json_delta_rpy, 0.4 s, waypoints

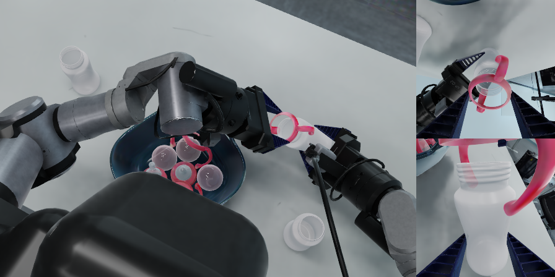R 467 -128 83, 41 74 -53, 87 -16 46, 60. L 428 -61 176, 32 -58 -75, 83 56 -8, 64. Camera 90 -62 1037, 28 14 -95, 44 -90 0

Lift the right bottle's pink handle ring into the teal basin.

{"right": {"position": {"x": 2.7, "y": -3.2, "z": 1.1}, "rotation": {"roll": 1.0, "pitch": 0.0, "yaw": -0.9}, "grip": 0.19}, "left": {"position": {"x": -31.9, "y": 46.6, "z": 42.7}, "rotation": {"roll": -2.0, "pitch": 3.3, "yaw": -1.8}, "grip": 0.22}}
